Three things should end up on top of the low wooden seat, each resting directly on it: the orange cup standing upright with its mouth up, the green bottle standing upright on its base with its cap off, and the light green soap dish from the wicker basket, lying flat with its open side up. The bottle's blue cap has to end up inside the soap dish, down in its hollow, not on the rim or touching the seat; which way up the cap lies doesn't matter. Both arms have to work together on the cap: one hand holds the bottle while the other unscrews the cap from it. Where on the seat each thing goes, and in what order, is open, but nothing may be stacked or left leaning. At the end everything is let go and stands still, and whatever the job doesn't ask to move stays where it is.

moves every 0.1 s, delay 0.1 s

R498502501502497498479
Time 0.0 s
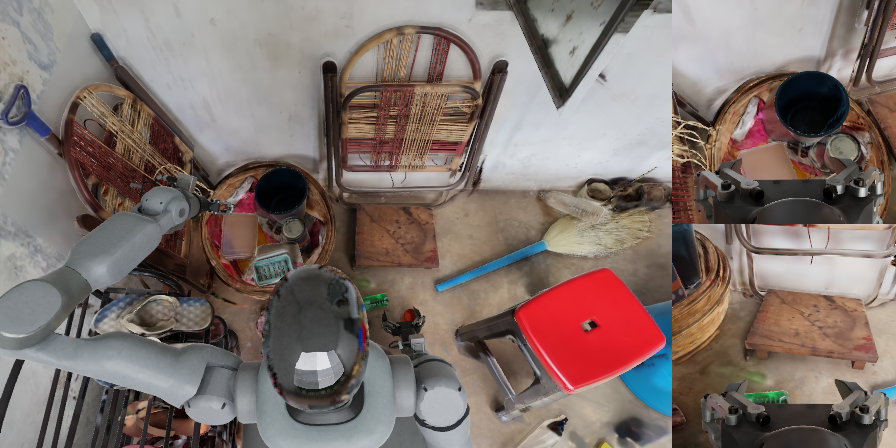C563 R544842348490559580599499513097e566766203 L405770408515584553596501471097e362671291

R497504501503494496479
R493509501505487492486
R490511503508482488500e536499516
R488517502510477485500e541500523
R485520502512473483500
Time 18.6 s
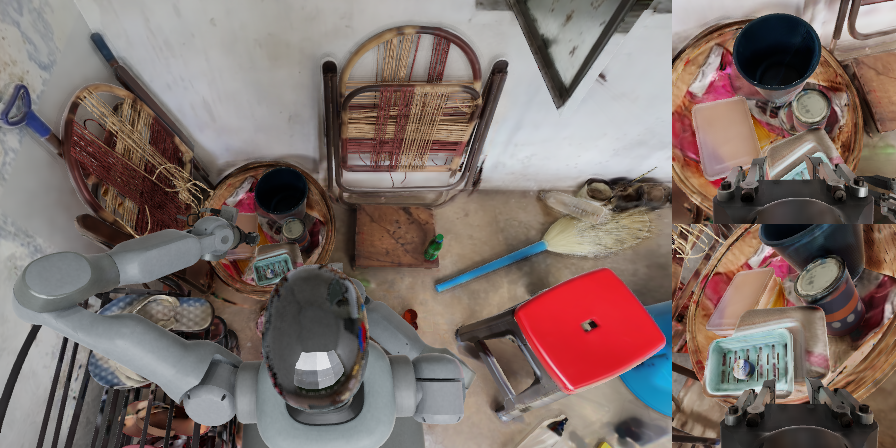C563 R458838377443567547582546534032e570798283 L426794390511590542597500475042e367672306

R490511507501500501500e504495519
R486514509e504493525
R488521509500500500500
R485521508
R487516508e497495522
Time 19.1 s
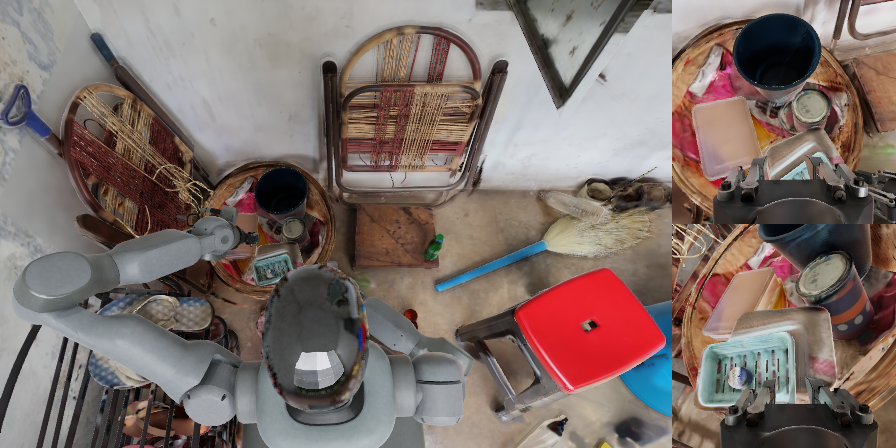C563 R452845381442566548581548534032e570797291 L426794390511590542597500475042e367672306

R490510507e502492524
R497509503
R498508499
R498502500500499500468
R499501500500499500468e503496507
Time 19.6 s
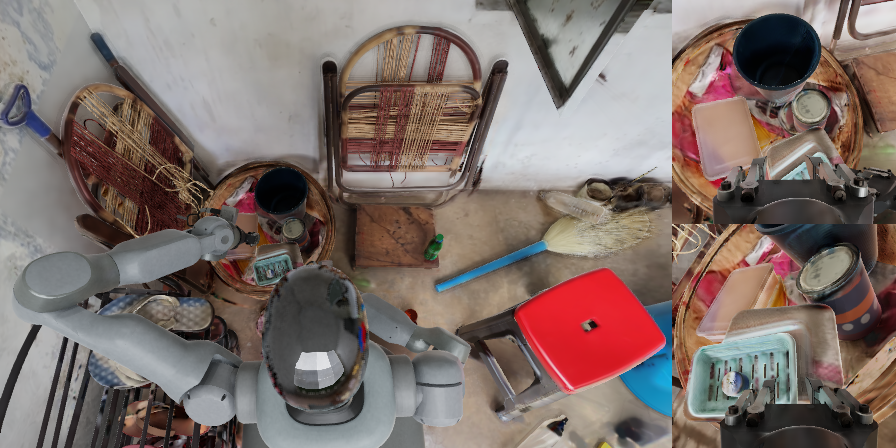C563 R449848384441565548581548534021e569795298 L426794390511590542597500475042e367672306

R499500500500500500480e503497506
R501501500500500500495
R500501499500500500495
R500500500500500500495
R501495500
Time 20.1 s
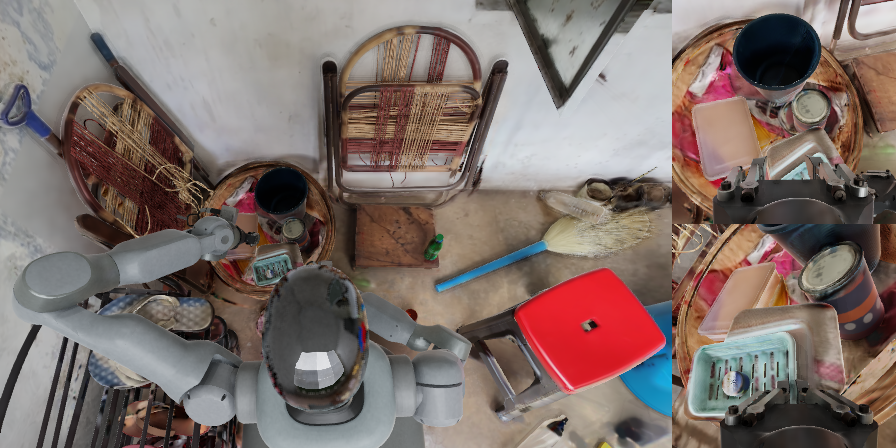C563 R448848384441565548581548534006e569794299 L426794390511590542597500475042e367672306

R502491500
R506481502500501500495
R510475504500502500495e513491511
R521472512499505500495e518488512
R532476518499507498495
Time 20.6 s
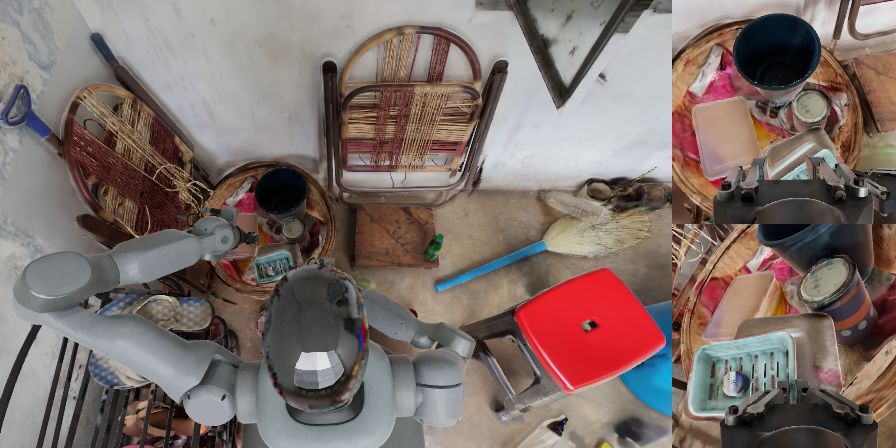C563 R452842385443566548582548531006e573792300 L426794390511590542597500475042e367672306

R545483526498510498495
R552487533498512498495
R559494536497513498495e523486504
R558498534497513498495e523485505
R562505535498514497495
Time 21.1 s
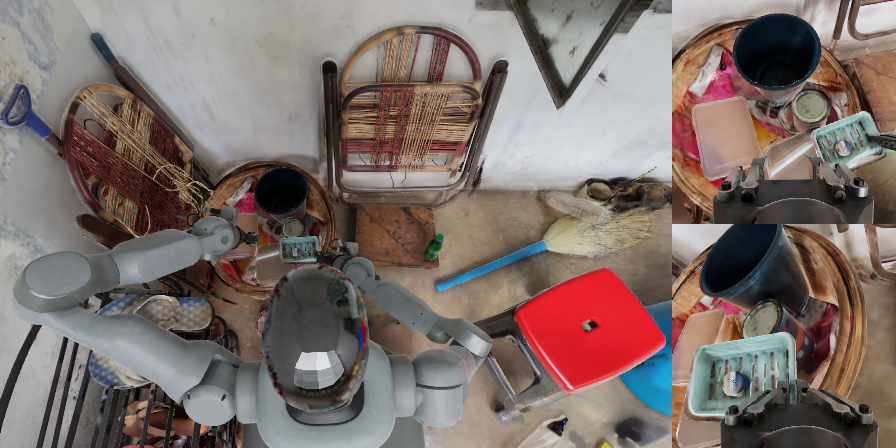C563 R477836397455571554588546512006e582788301 L426794390511590542597500475042e367672306

R561511532497514497495
R562515530496514497495
R561516530496514497495
R561518530496514497495
R560519529497514498495
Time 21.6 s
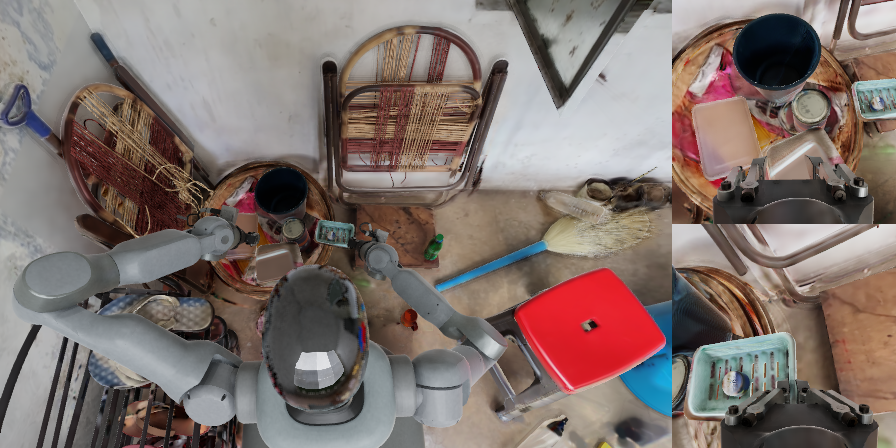C563 R507843412472577558590542488006e588784301 L426794390511590542597500475042e367672306

R559523527497513498495
R558527525497513498495
R557531524497513498495
R555534522496513498495
R549535519497511498495
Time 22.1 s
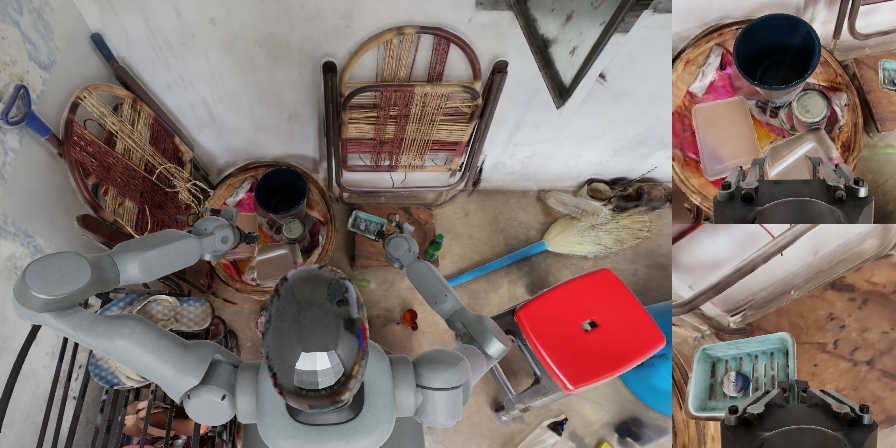C563 R537857423489581557586537465006e589782302 L426794390511590542597500475042e367672306

R542534518498510498495
R532535512498508498495
R521533509498505499495
R509529504
R503524502e487507502
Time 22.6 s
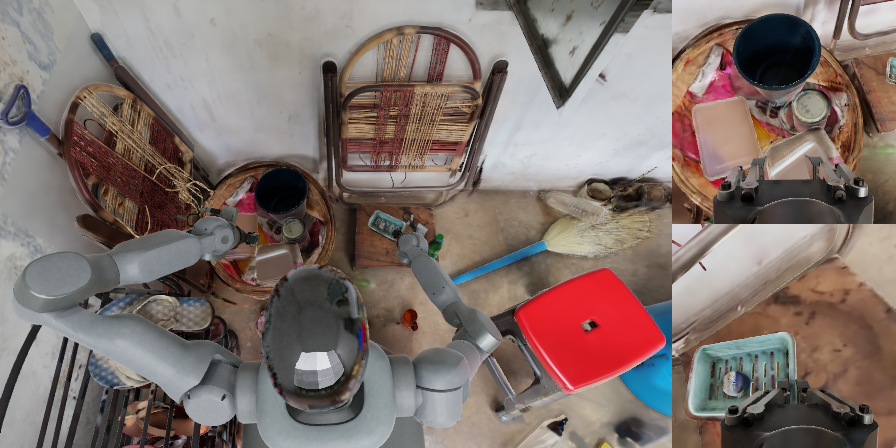C563 R554874429498584555582533453006e585783306 L426794390511590542597500475042e367672306

R499517501e489506500
R498511500
R499504501
R499500502
R499498502
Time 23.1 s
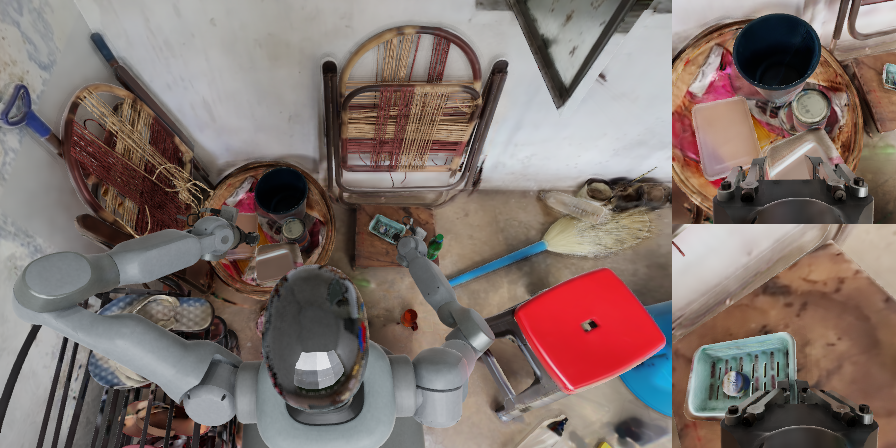C563 R555881429499584554582532452006e581785307 L426794390511590542597500475042e367672306

R499498502
R499498502
R499498502
R499499502
R499499502
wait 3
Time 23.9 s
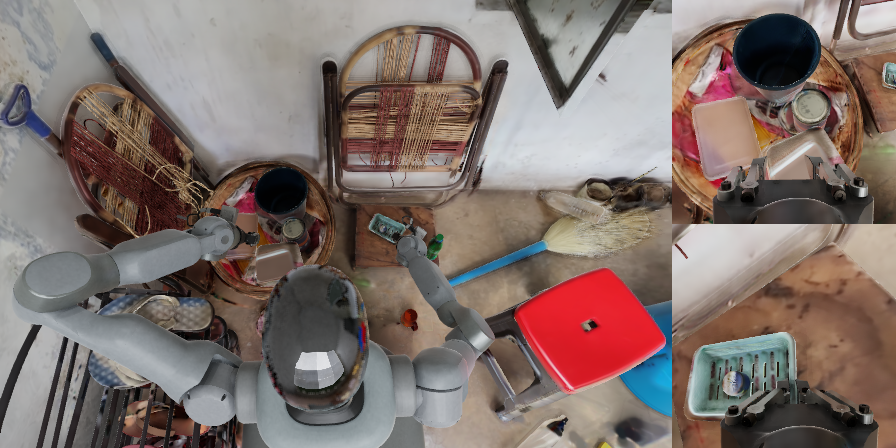C563 R555880430499584555582533452006e581785307 L426794390511590542597500475042e367672306

hold
R500503500
R500505500
R500507500
R500507500
R500506500
R500505500
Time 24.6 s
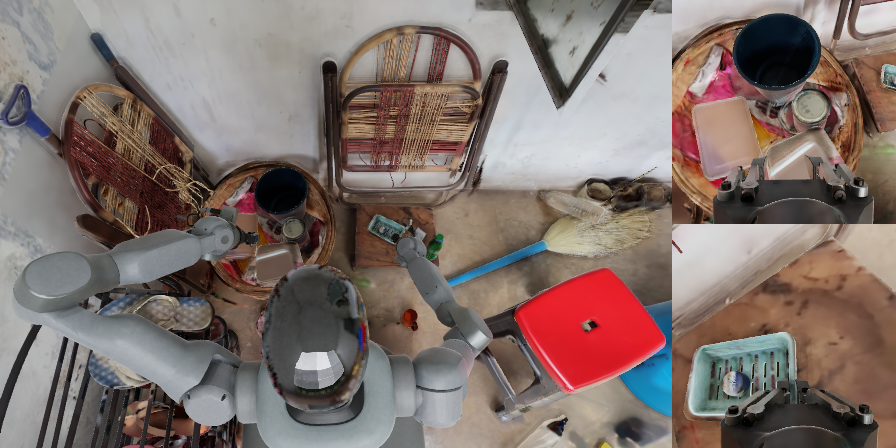C563 R555883430498584555582533452006e580785308 L426794390511590542597500475042e367672306

R501506499
R500500500
R500500500
hold
hold
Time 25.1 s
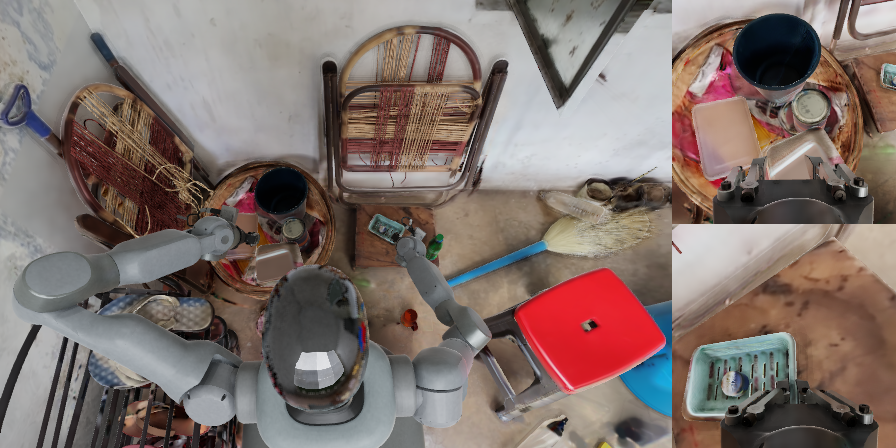C563 R555884430499583555582533452006e579785308 L426794390511590542597500475042e367672306

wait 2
R500501499500500500523
R500500499500500500523
R500500499500500500518
R500500499500500500505
R501495496
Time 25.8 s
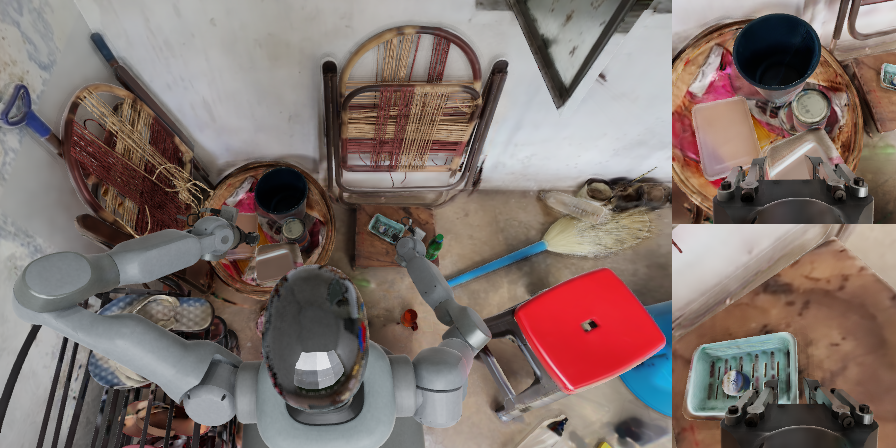C563 R554883430498583555582533452027e580785308 L426794390511590542597500475042e367672306

R501490494
R502480489
R502471484
R503469471500497499500
R504468462499494498500
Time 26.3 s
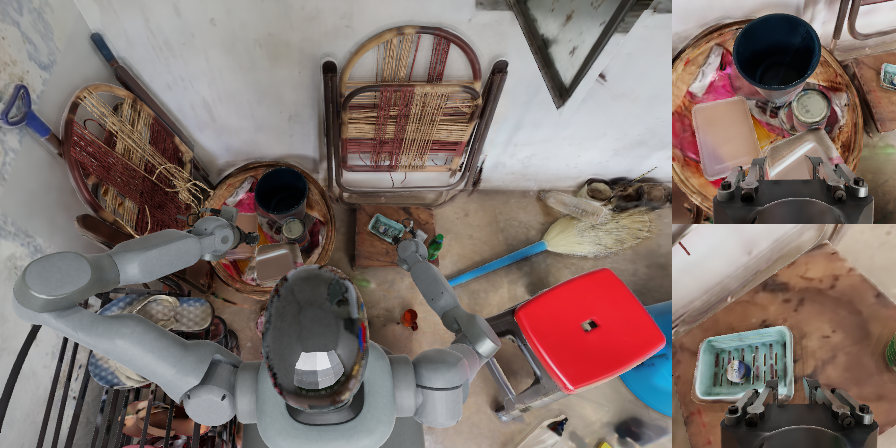C563 R554876423499584554582532453027e586785301 L426794390511590542597500475042e367672306

R508474448497491496500
R509478442497489496500
R510485436495488495540e536479461
R511487434495487493540e534474464
R510487435495486493540
